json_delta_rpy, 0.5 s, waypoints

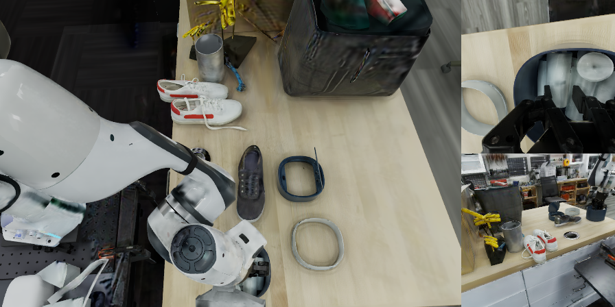R 518 -192 64, 27 -3 -96, -95 12 -27, 35. Camera 481 -261 845, 2 46 -89, 100 -6 -1

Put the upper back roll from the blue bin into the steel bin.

{"arm": {"position": {"x": 7.8, "y": -3.1, "z": -8.8}, "rotation": {"roll": -0.2, "pitch": 0.1, "yaw": 0.9}, "grip": 0.39}}
